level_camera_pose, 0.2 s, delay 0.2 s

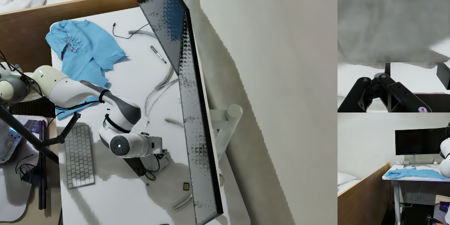R -48 1145 428, 36 87 33, -68 0 74, 70. Camera 1156, -1 89 46, 100 1 0
R488786357536587533432500574070

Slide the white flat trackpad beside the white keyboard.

R487787354536587534431500573070
